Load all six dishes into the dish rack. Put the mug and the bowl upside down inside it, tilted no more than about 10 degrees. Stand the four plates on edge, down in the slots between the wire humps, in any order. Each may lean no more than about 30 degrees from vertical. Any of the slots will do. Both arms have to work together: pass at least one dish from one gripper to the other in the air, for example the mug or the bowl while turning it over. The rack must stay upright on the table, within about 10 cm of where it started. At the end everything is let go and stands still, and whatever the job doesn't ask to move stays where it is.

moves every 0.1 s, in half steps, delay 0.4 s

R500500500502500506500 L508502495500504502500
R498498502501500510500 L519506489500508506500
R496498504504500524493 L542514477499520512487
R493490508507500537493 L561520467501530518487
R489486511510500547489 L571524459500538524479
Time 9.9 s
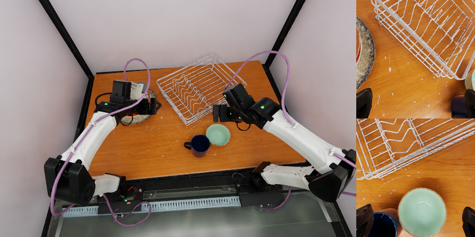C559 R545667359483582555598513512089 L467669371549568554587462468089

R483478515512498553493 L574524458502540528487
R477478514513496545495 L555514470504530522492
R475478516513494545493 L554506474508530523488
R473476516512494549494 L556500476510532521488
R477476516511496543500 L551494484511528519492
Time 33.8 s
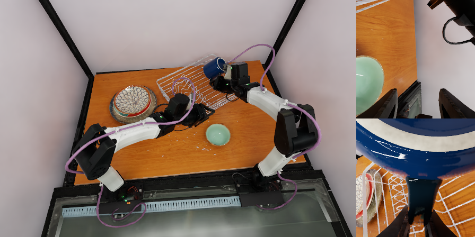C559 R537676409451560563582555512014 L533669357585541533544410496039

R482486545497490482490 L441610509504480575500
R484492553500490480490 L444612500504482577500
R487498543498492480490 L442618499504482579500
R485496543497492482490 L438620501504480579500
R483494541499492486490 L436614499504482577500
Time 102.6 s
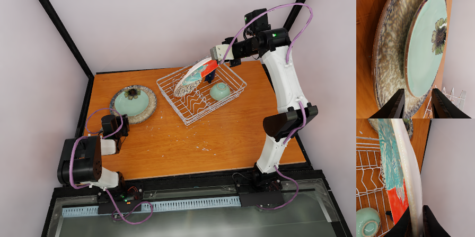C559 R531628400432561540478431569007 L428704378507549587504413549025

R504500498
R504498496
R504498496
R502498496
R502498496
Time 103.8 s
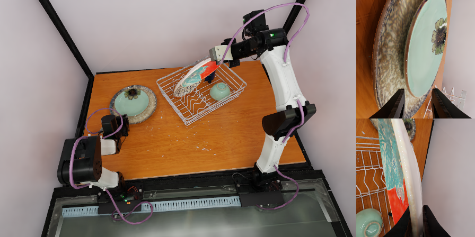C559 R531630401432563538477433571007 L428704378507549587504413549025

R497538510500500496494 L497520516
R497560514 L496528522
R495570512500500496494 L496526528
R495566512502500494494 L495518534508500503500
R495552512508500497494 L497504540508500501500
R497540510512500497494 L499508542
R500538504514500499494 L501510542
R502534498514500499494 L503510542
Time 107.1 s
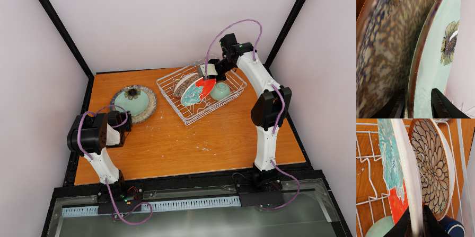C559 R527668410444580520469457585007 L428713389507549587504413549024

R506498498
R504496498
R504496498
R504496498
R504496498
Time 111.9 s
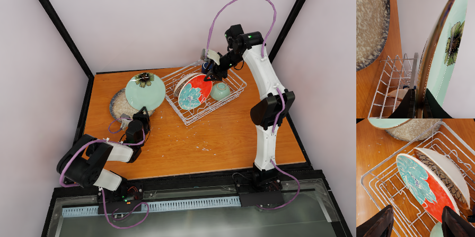C559 R526654400436576510517501599048 L458683377505513599501401513005

R475472480477522512500 L585430485529502488496
R476468478477522514500 L585428493527504488496
R478464478479522512500 L570434500525502488496
R483466481487514511500 L542444503521500488496
R479462480485518513500 L534452505517500489496
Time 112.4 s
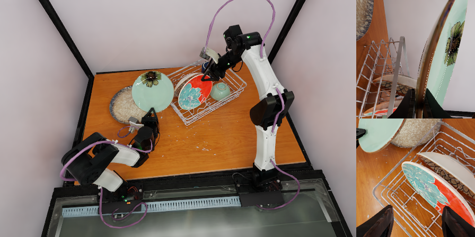C559 R524653399433574508529517594048 L469677372505503600499400503005

R478460478481522515500 L534458507515502491496
R479464480485520513500 L532460506515502493496
R475462480483520513500 L530466506513502493496
R475464484483520513500 L522472506512502495496
R475466486483520513500 L515472507512502495496
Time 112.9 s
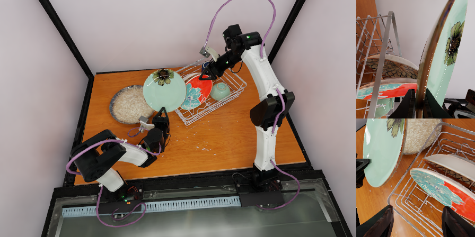C559 R522651397430571506540532586048 L480673370509498600498400499005

R475468488485520513500 L513472507513502493496
R475468488487518513500 L513470507513502493496
R475466488487518511500 L512468505513502491496
R477468490493512509500 L508468503511502491496
R481472492495510508500 L504472500511502489496
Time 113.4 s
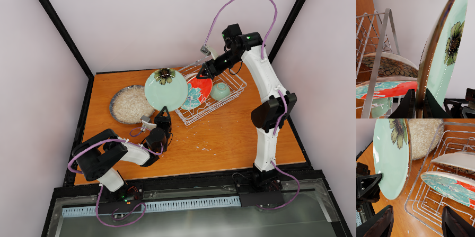C559 R520648394427568506550547573048 L482673370509498600499400498005

R483472493497508508500 L502478498507502491496
R485474493501506508500 L500486498504502494496
R487476493506502506500 L500494498
R489478493508498505500
R488476495510498505500
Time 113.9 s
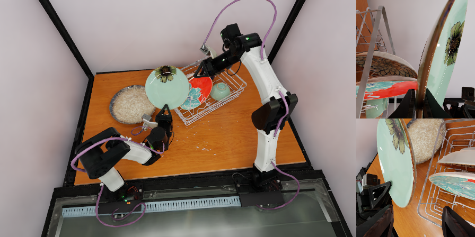C559 R517646393425566506555556562048 L484670371509494599497400494005

R488478495510496503500
R490480495510496503500
R490480495510496503500
R496482498510498503500
R498484500508498503500
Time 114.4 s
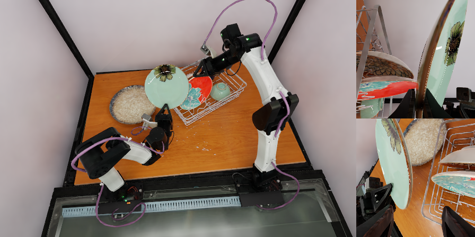C559 R517645393424565507556559558048 L484669371508492599495400493005

R500492500
hold
R500508504
R500508504 L498504500
R500508504 L500506500
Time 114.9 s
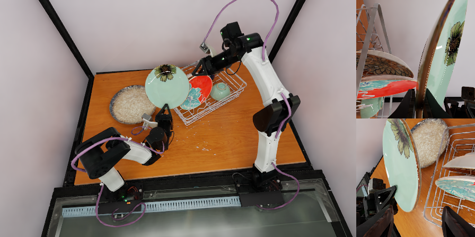C559 R515642392423564508554557561048 L484669371509492599495400492005

R500508504 L500508500
R500508504 L500508500
R500508504 L500506500
R500508504 L500506500
R500508502 L500504500
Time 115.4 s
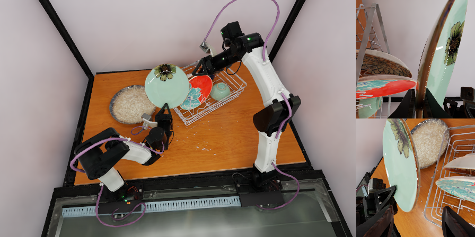C559 R515642392423563509554557562048 L484668371509492599495400492005

R500508502 L500504500
R500508502 L500504500
R500508502
R502504500
hold
hold
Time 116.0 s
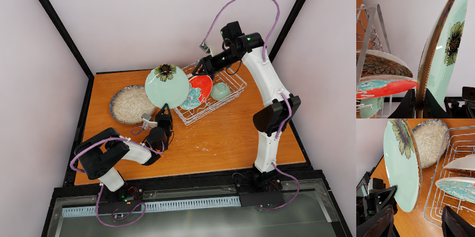C559 R515642392423563509554557562048 L484668371509492599495400492005

hold
R490504501500500502500
R478508504500500504500
R459522507500500506500
R445532506497500508500
R446532504497500508500
R454520504500502506500
R463510507502504506500
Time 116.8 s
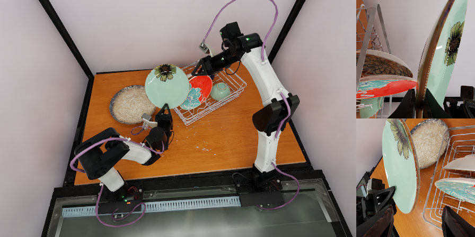C559 R514643393423563508553557563048 L484668371509492599495400492005

R469510508502504504500
R473516506
R478514504
R484512505
R486514503
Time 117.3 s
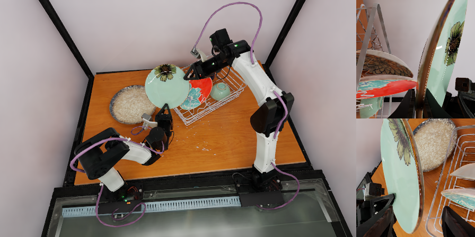C559 R506649393421562505551559563048 L484668371509492599495400492005

R486514501498504498500
R484520499496504498500
R486516499
R490516501496504498500
R494514504496506498500
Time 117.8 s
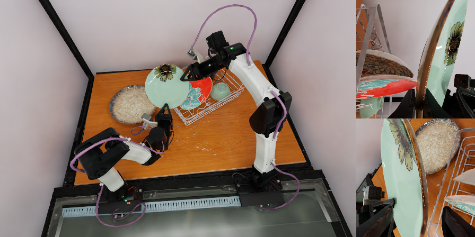C559 R503651393421560505549560563048 L484668371509492599495400493005

R496512506498506498460
R498512506498506498460
R498512504498506498467
R494508494494502500493 L502504500
R495504492496500500495
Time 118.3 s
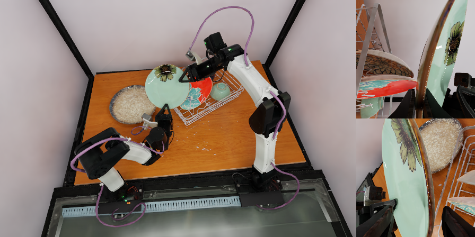C559 R501652392420560504549560563041 L484669371509492599495400493005

R495498492500496500495
R495498492500496500495
R495498492
R495498492
R495498492
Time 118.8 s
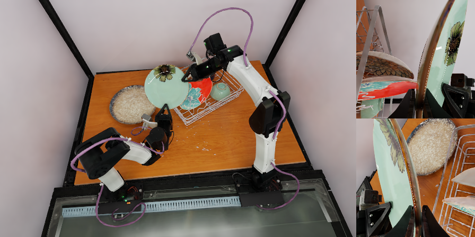C559 R502654394421561507552560560006 L483669371508492599495400493005

R495498492
R497496492
R497498492
R497496492
R497496492
R496496494
R496498494
R496498494
R496498494
R496500494
R496498494
R496500494
R496500494
R498500494
R498500494
R498500496
R498500496
R498498496
R496498496
R496498498
R496498498
R494488496502498504495 L502510500498500504536
R492480495503496508495 L500518502495500508536
R490470497503498510495 L496530502491496511528
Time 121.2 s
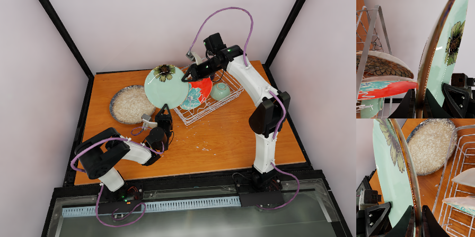C559 R502653394422562507552559561006 L483669371508492599495400493005

R502450528511506519495 L482546505485488515500
R520452556513516517495 L475548490485484515500
R523454560513520515495 L472548478485482515500
R527452562517518515495 L459556463483484517500
R533450565521516512495 L446566452478482518500
R543448570531514508495 L417584479472482524500
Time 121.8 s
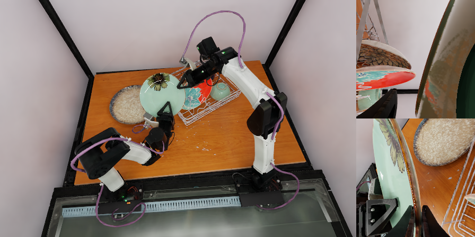C559 R497654385422563496546561565006 L487668371516490598494401491040

R550442574540512505495 L403598508466484525500
R550442576542512505495 L406600525466484525500
R556440581544512503495 L405608533462488527495
R560444581546512502495 L407614531458492527495
R556448575536516501495 L416616523458488527500
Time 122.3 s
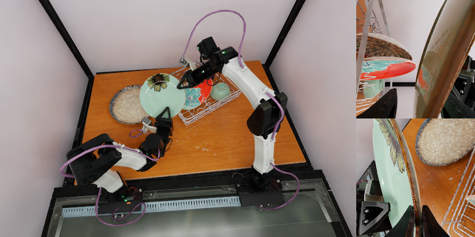C559 R497654384422562494542559569006 L485668364521492597494400493040

R559448569536516501495 L404630527452486528500
R553450560526518502495 L425628514454484526500
R548452558522520504495 L427626510456478525500
R552446554526516504495 L403628510454476526500
R552448554522518504495 L403628510454472526500
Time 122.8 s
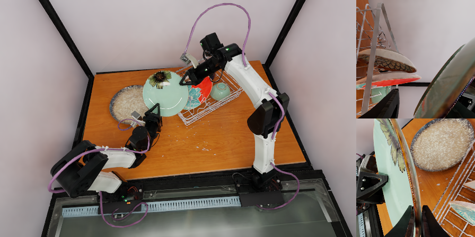C559 R500651387423563500537545581006 L475669370528497596498400497036

R550446552520518506495 L403624510456468525500
R548446550513522507495 L417626506458464523500
R548450550511522507495 L423628504456462523500
R546450550509524507495 L421626506458460523500
R546450550509524509495 L419624508458458523500
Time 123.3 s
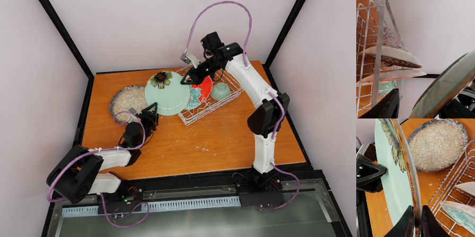C559 R501651388424565502534537587006 L472671372538500593500400500036

R542450549509524509495 L421622506460458523500
R546446548519518508495 L393628514454462526500
R546446548519518508495 L393626514454462526500
R546446548519518508495 L395626512454460526500
R547450544518518505495 L405630509452454524500
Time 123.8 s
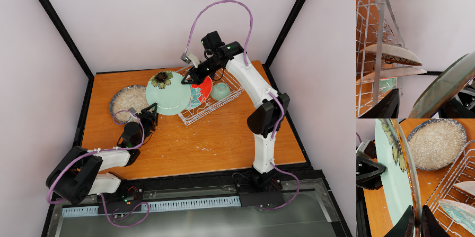C559 R501651388425566502534535587006 L472671371540501592501400500036

R549450542516518505495 L409630507452452522500
R549450542516518505495 L409630509452452522500
R547450542516518505495 L409628509452452522500
R547450542516518505495 L409628509452450522500
R547450542513518507495 L409628509454450522500
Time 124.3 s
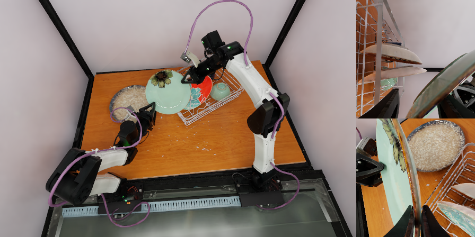C559 R501650389425566504534534588006 L470671372544500590503400499036

R547450542513518507495 L407628509454450520500
R547450542513518507495 L407628509454450520500
R547450542513518507495 L407628509454450520500
R547450544515518507495 L407628511454450520500
R547450544515518507495 L407628511454450520500
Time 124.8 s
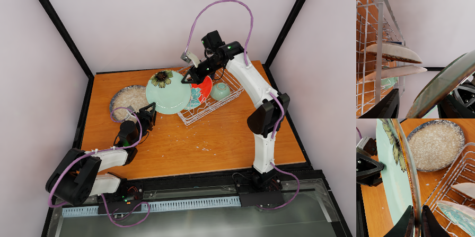C559 R501650389425566504534534588006 L471671371545501589503400499036

R500500500500500500495 L500500500500500500500
hold
L496504502
R503496508 L490504505498492500500
R503494510 L487504509498488500500
R501494510 L489502507498490500500
R501494512 L494500504500494500500
R501494510 L498500502500498500500
R501494510
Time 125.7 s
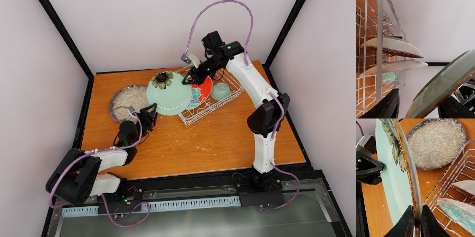C559 R502651388426567503533534588006 L472671370549501587503400500036

R499494508 L496500504
R499494508 L496500504
R499494508 L496500504
R497494508 L496500504500494500500
R498494506 L494502504500494500500
R498494506 L496502504
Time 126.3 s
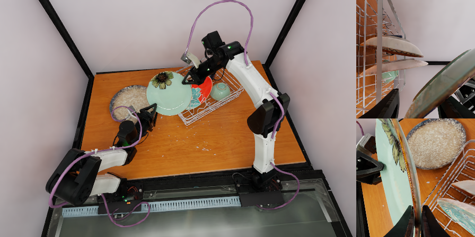C559 R502651388426567503533534588006 L472671370550501587503400500036

R498494506 L496502504
R500496504 L498504502
L498504502
L498504502
L498504502
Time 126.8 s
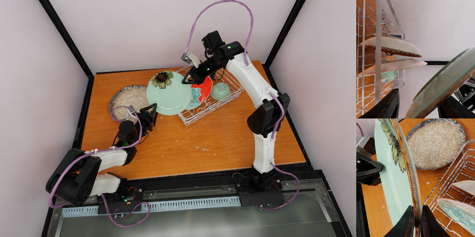C559 R502650389425566503534534588006 L472671370550501587503400499036

L498504502
L498504500
L498504500
R500500500 L500504500
L500504500
